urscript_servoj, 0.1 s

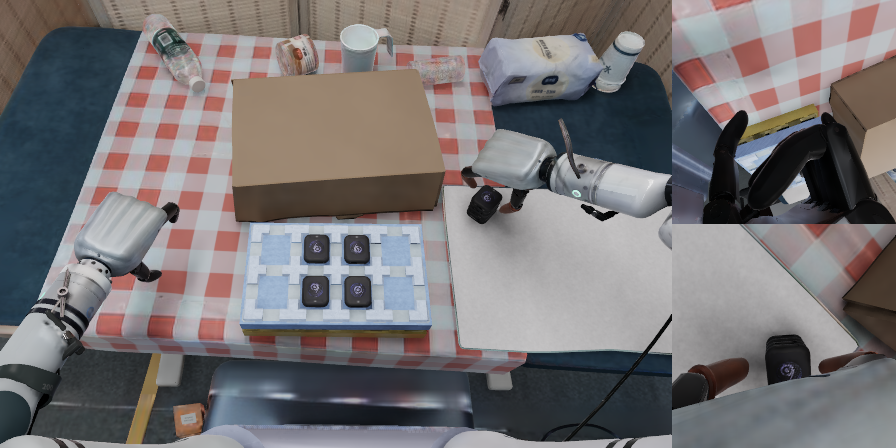R joints 49 -70 1 -76 -101 37 -9, 445 -258 79, -4 7 -100, 74 67 2, 53, tips -6 86 132, -13 129 157, -17 76 90, -33 82 79, -47 83 64. L joints -23 -78 6 -112 68 81 54, 327 260 107, 16 -45 -88, 94 -20 27, 74, tips 30 82 134, 44 144 144, 33 86 79, 49 84 69, 60 88 52. Camera 13 15 723, 50 -2 -87, 0 -100 2
servoj([0.8629, -1.2208, 0.0126, -1.3188, -1.7634, 0.6393, -0.1541]) # right
rq_move(122) # right
set_thumb([-0.006, 0.086, 0.132]) # right
set_index([-0.013, 0.129, 0.157]) # right
set_middle([-0.017, 0.076, 0.090]) # right
set_ring([-0.033, 0.082, 0.079]) # right
set_little([-0.047, 0.083, 0.064]) # right
servoj([-0.4030, -1.3697, 0.1103, -1.9507, 1.1883, 1.4218, 0.9341]) # left
rq_move(63) # left
set_thumb([0.030, 0.082, 0.134]) # left
set_index([0.044, 0.144, 0.144]) # left
set_middle([0.033, 0.086, 0.079]) # left
set_ring([0.049, 0.084, 0.069]) # left
set_little([0.060, 0.088, 0.052]) # left

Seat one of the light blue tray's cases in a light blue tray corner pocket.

servoj([0.8810, -1.2335, -0.0077, -1.2763, -1.8031, 0.6555, -0.1348]) # right
rq_move(128) # right
set_index([0.044, 0.145, 0.144]) # left
